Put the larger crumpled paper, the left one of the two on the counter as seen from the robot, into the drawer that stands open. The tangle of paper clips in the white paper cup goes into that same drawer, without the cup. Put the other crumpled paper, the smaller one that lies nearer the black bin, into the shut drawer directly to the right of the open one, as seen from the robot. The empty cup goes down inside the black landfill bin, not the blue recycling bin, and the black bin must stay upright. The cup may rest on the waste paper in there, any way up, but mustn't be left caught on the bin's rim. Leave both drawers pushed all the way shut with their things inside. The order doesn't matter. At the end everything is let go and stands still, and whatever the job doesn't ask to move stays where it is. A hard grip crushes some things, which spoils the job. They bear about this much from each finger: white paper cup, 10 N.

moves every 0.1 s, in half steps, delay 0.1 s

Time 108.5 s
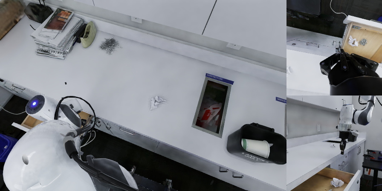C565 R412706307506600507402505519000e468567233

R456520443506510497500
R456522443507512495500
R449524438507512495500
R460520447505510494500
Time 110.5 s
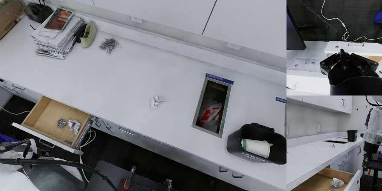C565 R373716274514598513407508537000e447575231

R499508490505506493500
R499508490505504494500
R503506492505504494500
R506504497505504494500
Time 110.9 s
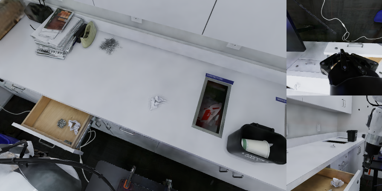C565 R370717272515598514408508538000e445576231

R512502499505504494500
R514502502505502494500
R514502502505502494500
R514502502505502494500
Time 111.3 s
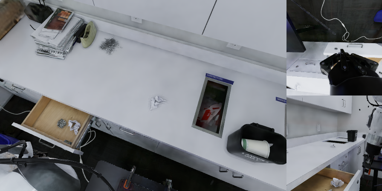C565 R370717272515598514408509539000e445576231

R510502499
R508500497
R506500499
R504498500
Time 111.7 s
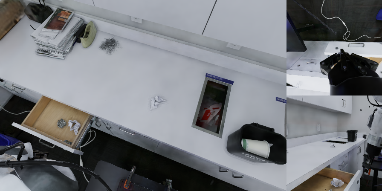C565 R371718272517597515409510540000e444576230

R504498500
hold
hold
hold
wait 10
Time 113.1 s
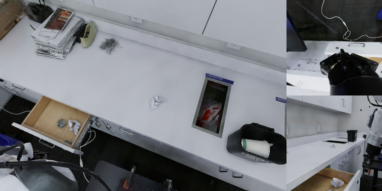C565 R372718272517597516409510540000e444576230

hold
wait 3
R501530506500500496500
R503560510503502494500
R504572515503502492500
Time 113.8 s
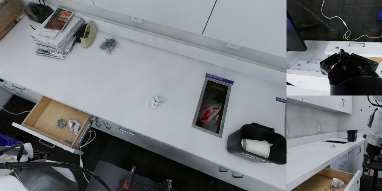C565 R372718272518597516409510539000e444577230

R498594514505504491500
R490606515507504491500
R482614516507504491500
R478592514505502493500
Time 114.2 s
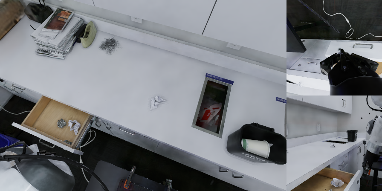C565 R376728273523595518410514541000e440582233

R479584522507502495500
R484580532509502493500
R489566541509502495500
R493556543509502495500
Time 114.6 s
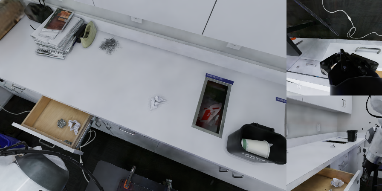C565 R376739275527594521411517541000e433589236

R497546546507502495500
R499540546507502495500
R502536551509502495500
R506536553509502493500
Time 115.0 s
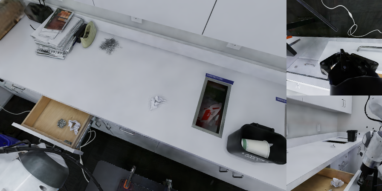C565 R377743280529593523411518542000e431593237

R512534568514504487500
R524534589516504484500
R534530611520504482500
R538530623520504482500
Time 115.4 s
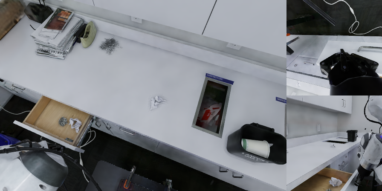C565 R379745285533591526412519544000e429596238

R541528630520504484500
R542526628520504484500
R542524626518504484500
R540524621518504484500
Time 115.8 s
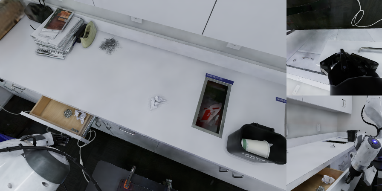C565 R385746300539586532414521547000e428600240

R528524592514502487500
R528524592514500487500
R529524594514500487500
R532524602514502485500
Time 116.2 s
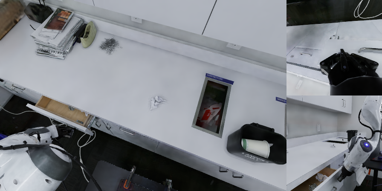C565 R390746313544582537417521551000e427605243

R526522588512500487500
R529524594512500487500
R531524596512500487500
R531524594512500487500
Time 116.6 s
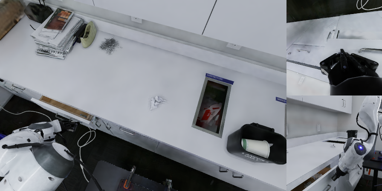C565 R394747323548578541419522554000e427609245

R530524592510498487500
R522524571507498489500
R517524560503496492500
R514522552501496492500
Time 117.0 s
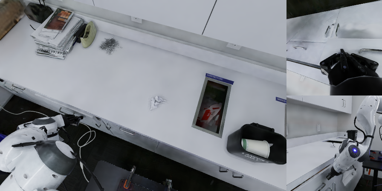C565 R398747332551574544420522556000e426613246

R513520548499496494500
R513520548499496494500
R511518542499496494500
R511518542498496496500
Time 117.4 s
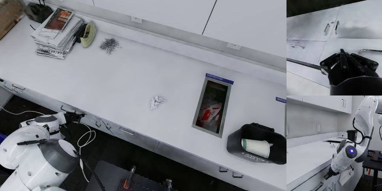C565 R399747335551574544420522556000e427615248

R510518539498496496500
R510518537498496496500
R510520537498496496500
R510520539498496496500
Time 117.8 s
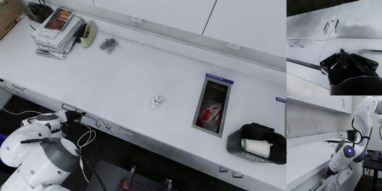C565 R400747338551574544420522556000e428616249

R510520537498496496500
R508520533498496496500
R505520529498496496500
R505520525498496496500
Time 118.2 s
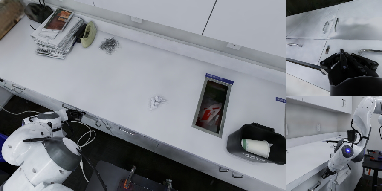C565 R401747339551574544420522556000e428616249

R503520523498496496500
R503518523
R503514523
R506512521
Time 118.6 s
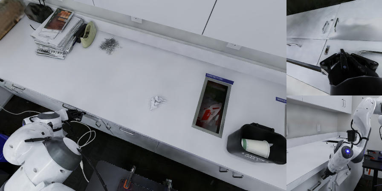C565 R400748340551574544420523555000e428617250

R506510521
R506510521
R515500496
R526490469
R535480442
R533478439
R542472430
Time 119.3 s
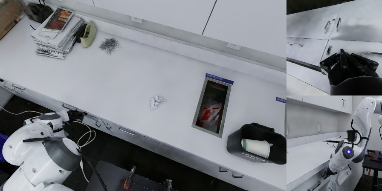C565 R403748337553573544420525555000e428615249

R555470426
R567470423
R581474425
R589476430
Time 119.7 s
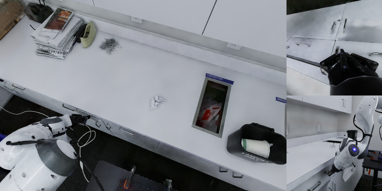C565 R412745329553572544420525555000e430606246

R592478434
R571482444
R571482446
R571482446
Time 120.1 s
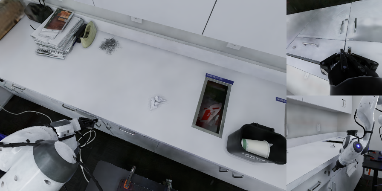C565 R423744324553572544420526555000e432599244

R579482443
R562484451
R564482449
R566480449
